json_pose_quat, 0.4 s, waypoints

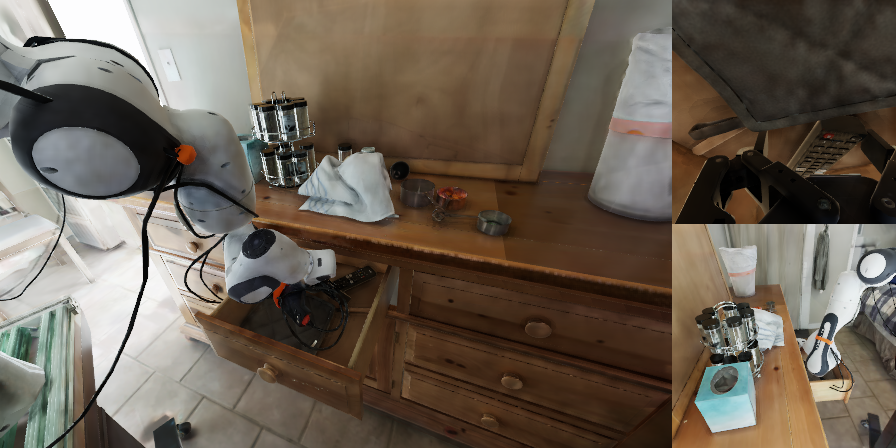R 635 -50 -245, 56 5 -83, -3 100 4, 88. Camera 301 -504 342, 52 67 -53, 76 -64 -7
{"arm": {"position": [0.635, -0.050, -0.245], "rotation": [0.291, -0.009, 0.956, 0.022], "gripper": 0.088}}

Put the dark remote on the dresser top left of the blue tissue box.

{"arm": {"position": [0.641, -0.053, -0.245], "rotation": [0.300, -0.003, 0.954, 0.022]}}
